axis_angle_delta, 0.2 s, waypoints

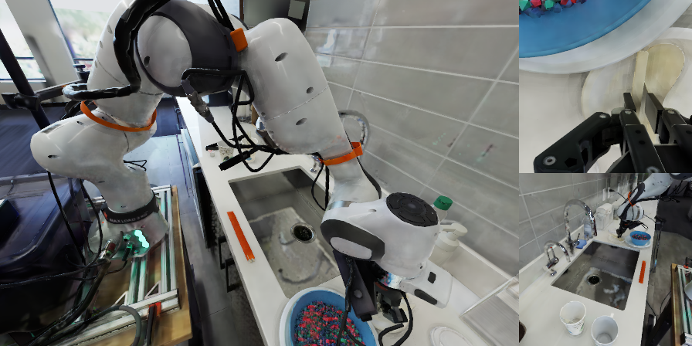R 551 -430 207, 22 -9 -97, 36 93 0, 19. Camera 159 -518 746, 33 75 -57, 93 -37 5

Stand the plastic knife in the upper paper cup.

position: 0.6 -0.7 -0.9; rotation: -0.31 -0.95 -0.04 0.7; gripper: 1.9
